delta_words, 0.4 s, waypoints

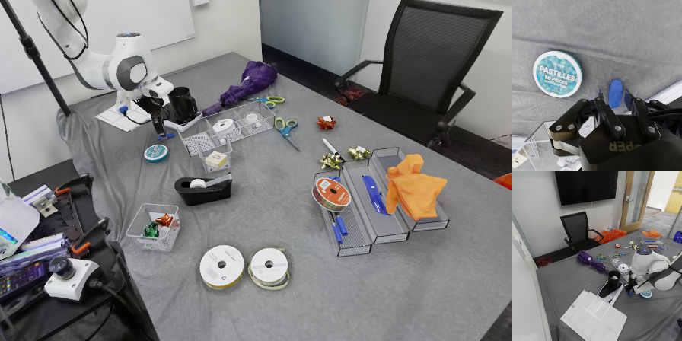R -381 612 891, 1 100 0, -29 0 96, 41. Camera 633, -5 67 74, 100 7 0

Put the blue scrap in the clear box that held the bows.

R right 4 down 8 away 8 tipaway 0
